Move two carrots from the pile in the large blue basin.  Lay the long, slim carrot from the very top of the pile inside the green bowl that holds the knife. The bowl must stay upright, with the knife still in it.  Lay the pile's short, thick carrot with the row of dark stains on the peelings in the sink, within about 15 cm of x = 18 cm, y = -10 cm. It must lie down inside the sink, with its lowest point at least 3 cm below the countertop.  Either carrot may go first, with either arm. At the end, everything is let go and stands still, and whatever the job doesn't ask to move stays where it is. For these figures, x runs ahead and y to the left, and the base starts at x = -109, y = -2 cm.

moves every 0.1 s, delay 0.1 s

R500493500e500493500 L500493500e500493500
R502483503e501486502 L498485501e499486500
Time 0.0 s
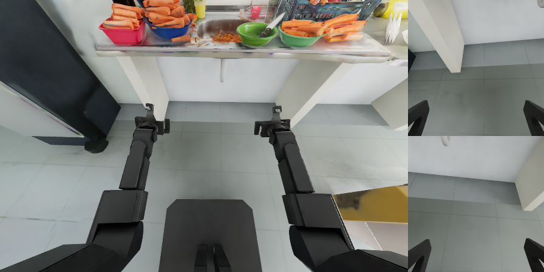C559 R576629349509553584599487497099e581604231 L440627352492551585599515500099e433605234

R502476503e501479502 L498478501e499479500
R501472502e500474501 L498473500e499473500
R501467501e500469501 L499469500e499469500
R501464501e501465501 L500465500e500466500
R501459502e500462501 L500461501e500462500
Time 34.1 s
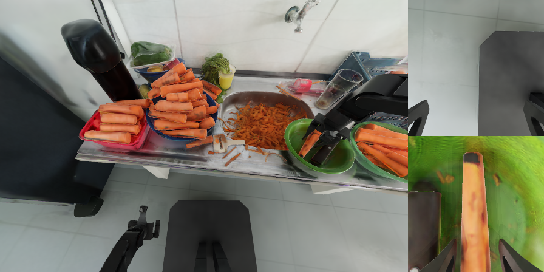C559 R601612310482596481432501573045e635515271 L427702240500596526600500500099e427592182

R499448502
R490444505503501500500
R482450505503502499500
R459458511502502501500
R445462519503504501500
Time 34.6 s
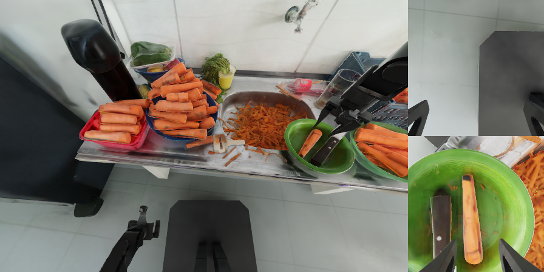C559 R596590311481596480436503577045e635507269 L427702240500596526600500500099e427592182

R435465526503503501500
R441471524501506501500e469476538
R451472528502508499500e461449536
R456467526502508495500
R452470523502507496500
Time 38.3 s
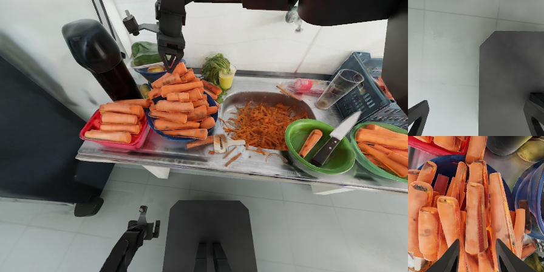C559 R472562352475597495477499597038e539495311 L427702240500596526600500500099e427592182

R494512494497499502500
R497507498
R496505500
R496507500
R495509498
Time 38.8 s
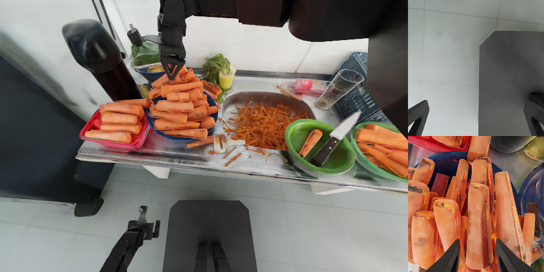C559 R471567351475597493476501597038e539499312 L427702240500596526600500500099e427592182

R494509498
R495509498
R495507499e500510502
R497504499e502508502
R495501498
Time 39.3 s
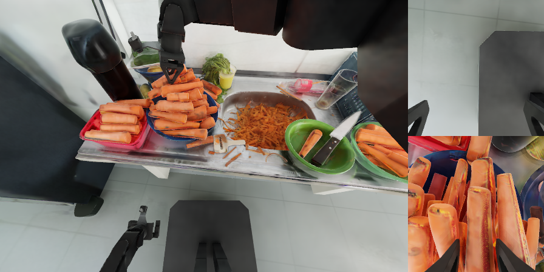C559 R470571350475597493476501597038e539502313 L427702240500596526600500500099e427592182

hold
hold
hold
hold
hold
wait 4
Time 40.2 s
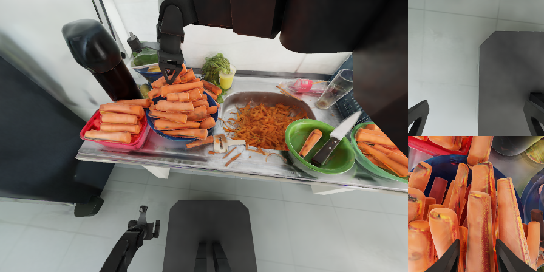C559 R469571350474596493476501597038e539503313 L427702240500596526600500500099e427592182

R500500500500500500462
R500500500500500500462
R500501498500500499473
R500500499500500499473
R500500498500500500473
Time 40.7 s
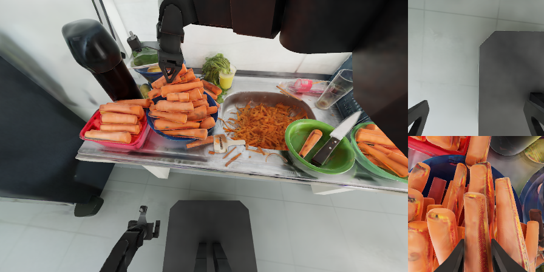C559 R469571351474596493477500597027e539503313 L427702240500596526600500500099e427592182

hold
hold
hold
hold
R502493499
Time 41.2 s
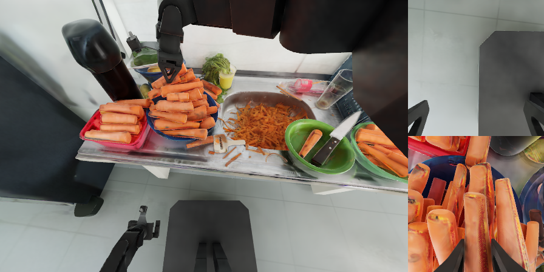C559 R469571351474596494477500597027e539503313 L427702240500596526600500500099e427592182

R502487498
R505473498
R507461498
R518457504502504501490
R529461508502509502490e542480501
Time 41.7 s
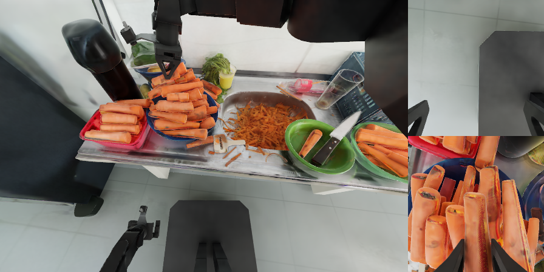C559 R470563348475597492476502597027e543499312 L427702240500596526600500500099e427592182

R551480508500515502490e565490502
R562493507500520503490
R572503504500521501490
R571503503500521501490
R569502503501520501490e568504484
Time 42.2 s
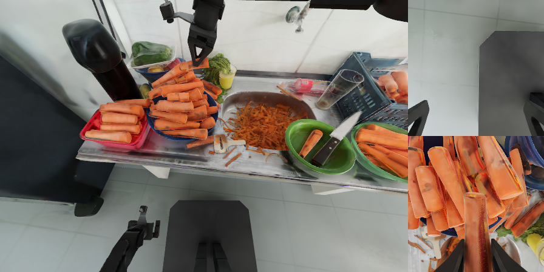C559 R497558352472596502510501599027e573494311 L427702240500596526600500500099e427592182

R570503504501521500490e565509481
R567502504500522503490
R567507504500522502490
R565511504500521501490
R561515504500520501490
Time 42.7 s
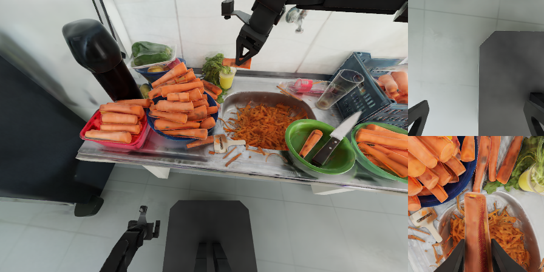C559 R530559356474595515548499588027e601497301 L427702240500596526600500500099e427592182

R554526503500519501490e536522480
R549534502500518501490e530527483
R537543498499515503490
R531544500501514501490
R525553498500513501490
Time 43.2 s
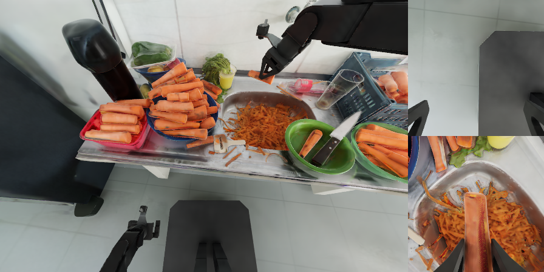C559 R553574358478594524573500569027e616507293 L427702240500596526600500500099e427592182

R523563495499511500490
R524565495499510500490e505539496
R526561498499511500490e504540495
R529558502499510500490
R530553505501506499490
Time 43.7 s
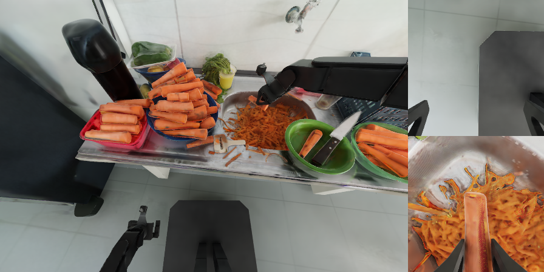C559 R560605354479594527582502557027e617523292 L427702240500596526600500500099e427592182

R528552505501504499490
R527553504499503498490
R520546502498503497490
R513533504500503497490e492522501
R508520505e495516499
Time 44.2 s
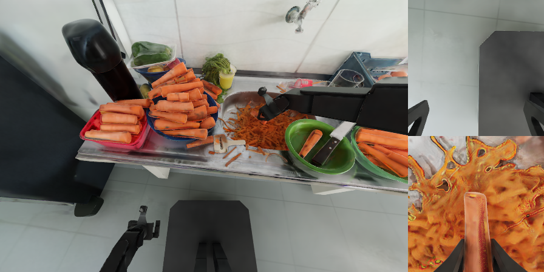C559 R569629354481594528584501555027e615535292 L427702240500596526600500500099e427592182

R505516506
R504511506
R503508506
R504504505
R505502504
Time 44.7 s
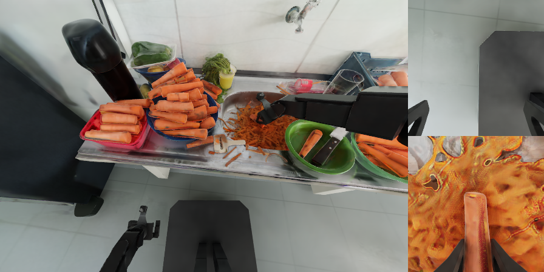C559 R570635354481594528584501554027e613540292 L427702240500596526600500500099e427592182

R504501505
R504501505
R504501505
R503500504
R502500503
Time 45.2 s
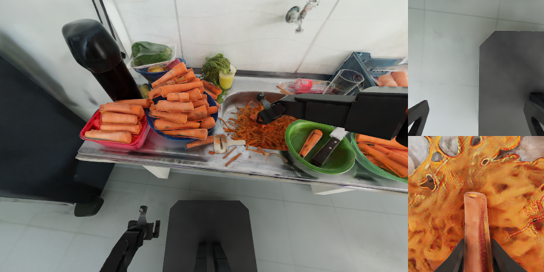C559 R570635355482594528585500553027e613541292 L427702240500596526600500500099e427592182

R501500502
hold
hold
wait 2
R500499501500500501523
R500499500500500501523
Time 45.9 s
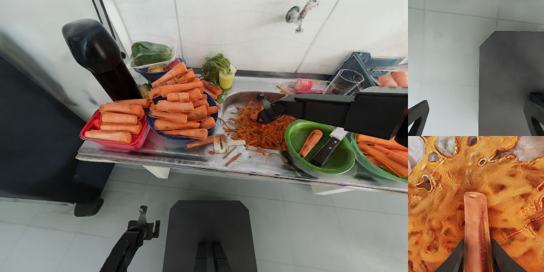C559 R571636355482594529585500553028e613541292 L427702240500596526600500500099e427592182

R501499500500500500520
hold
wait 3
R500494499
R500487499
R499471499
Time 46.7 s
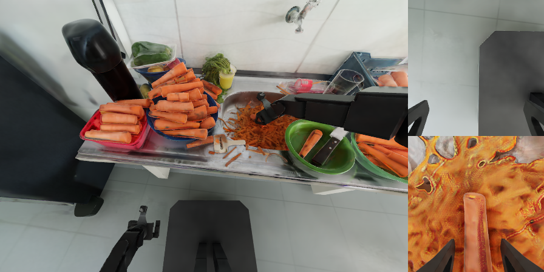C559 R570635355482594529585500553048e613540292 L427702240500596526600500500099e427592182

R501457500
R503442505
R500439504
R497442500e519478486
R497444499e517481486
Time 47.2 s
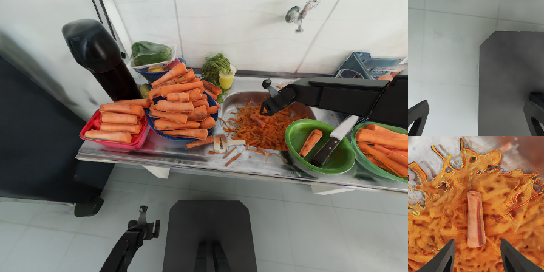C559 R571616355483595527585500553048e619531289 L427702240500596526600500500099e427592182

R499452500
R500458501
R500471500
R501480499
R501489498
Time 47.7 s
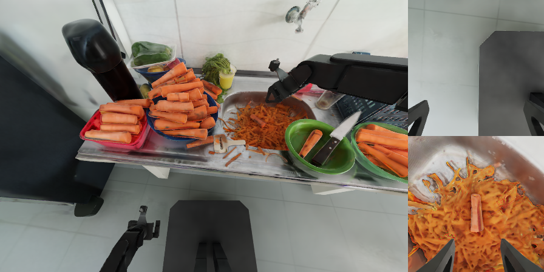C559 R570599356482594528584500554048e624524286 L427702240500596526600500500099e427592182

R502491499
R502493500
R502493500
R503493500
R503493500
R502494500
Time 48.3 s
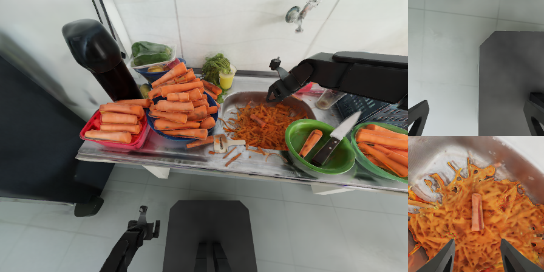C559 R570597355482594528584500554048e624523285 L427702240500596526600500500099e427592182

R500497499
hold
hold
hold
hold
